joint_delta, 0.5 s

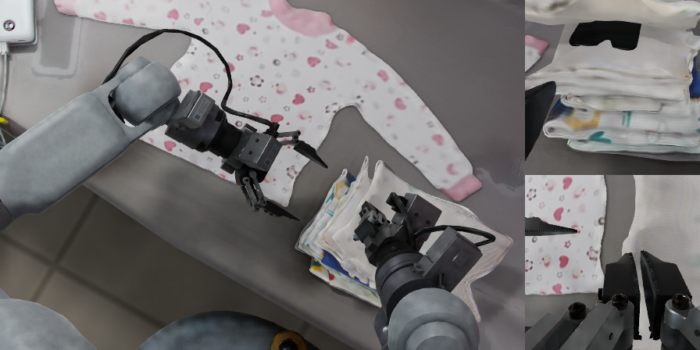R joints -42 56 -20 131 106 -19 76, 371 10 165, 48 38 -79, 0 -90 -43, 7. L joints 53 -40 -1 -92 -30 -8 67, 360 92 117, 0 -94 -34, -100 0 0, 93. Camera 152 65 1149, 19 10 -98, 47 -88 0

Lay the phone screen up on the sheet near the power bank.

R507497495501502505498493 L497505508499494497495499
